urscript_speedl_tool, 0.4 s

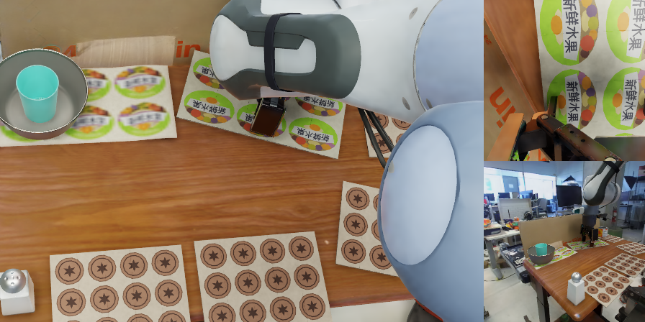R 192 859 520, -2 100 1, -20 0 -98, 85. Camera 861, 17 88 44, 98 -19 0

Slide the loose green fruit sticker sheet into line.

speedl(in_tool([0.007, 0.036, 0.003, -0.01, 0.00, 0.69]), a=5)
rq_move(8)
